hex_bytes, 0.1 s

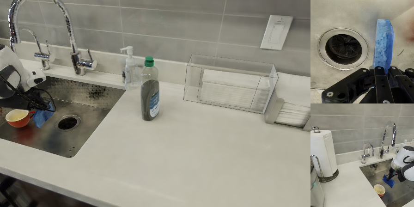R -505 582 709, 4 97 24, -98 0 18, 4. Camera 494, 0 60 80, 100 1 0

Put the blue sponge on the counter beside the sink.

802800807800800800FF2
